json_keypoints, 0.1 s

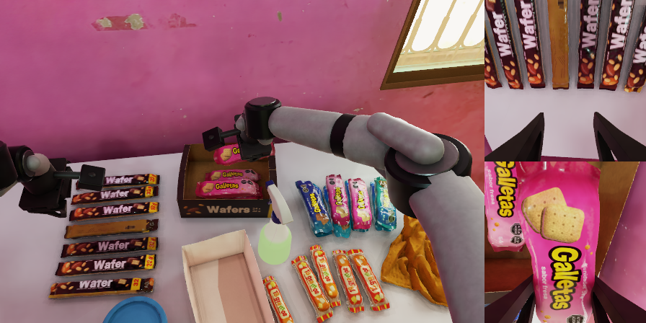R 579 -33 134, 28 -1 -96, 96 7 28, 45. L 456 372 164, 9 0 -100, -100 4 -9, 43. Camera 11 62 778, 64 -8 -77, -13 -99 0
{"right": {"points": [545.5, -31.6, 249.0, 547.8, -35.3, 124.7, 610.4, -30.5, 142.9]}, "left": {"points": [444.6, 372.7, 283.6, 424.5, 373.5, 161.2, 486.7, 371.3, 167.0]}}

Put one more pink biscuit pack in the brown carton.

{"right": {"points": [551.7, -1.0, 244.9, 559.6, -3.2, 121.5, 617.2, -4.1, 140.0]}, "left": {"points": [444.8, 372.8, 283.8, 424.4, 373.6, 161.4, 487.2, 371.3, 167.2]}}
